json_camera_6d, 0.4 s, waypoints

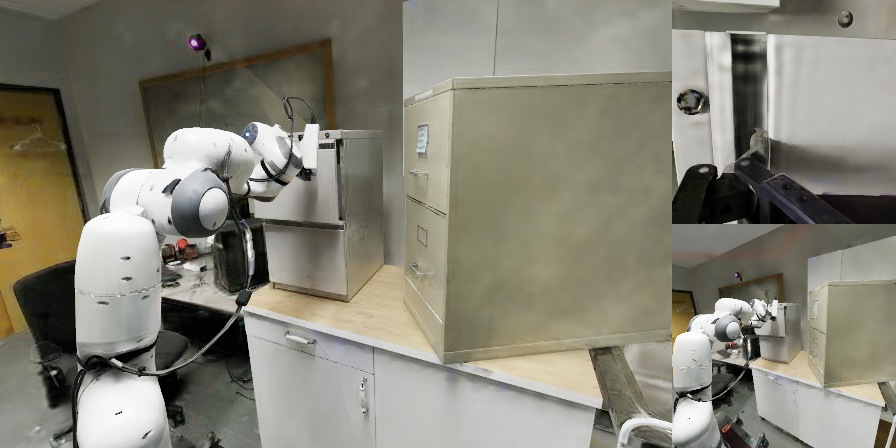R -69 -221 1167, 47 5 88, -7 100 -2, 88. Camera 640, -5 -97 -24
{"arm": {"position": [-0.069, -0.221, 1.167], "rotation": [0.877, 0.054, -0.477, -0.072, 0.997, -0.019], "gripper": 0.088}}

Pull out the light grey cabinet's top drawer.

{"arm": {"position": [-0.091, -0.167, 1.129], "rotation": [0.871, 0.062, -0.487, -0.109, 0.992, -0.069], "gripper": 0.088}}
